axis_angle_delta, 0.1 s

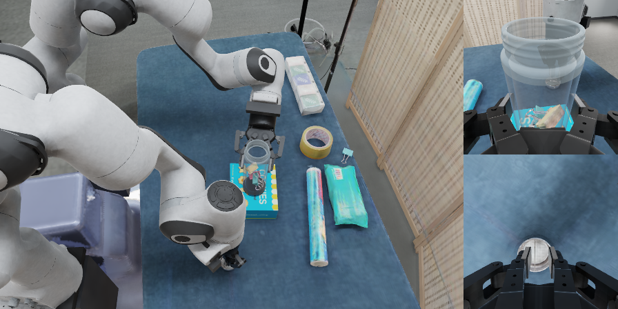R 451 -220 47, -2 -1 -100, -66 75 0, 22. L 545 -12 163, -19 -89 -41, -98 21 0, 65. Camera 454 -563 999, 3 58 -82, 100 -4 0

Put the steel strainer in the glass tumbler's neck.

right position: 1.0 0.0 -0.7; rotation: 0.51 -0.82 0.24 1.6
left position: 0.0 0.0 0.0; gripper: 2.5
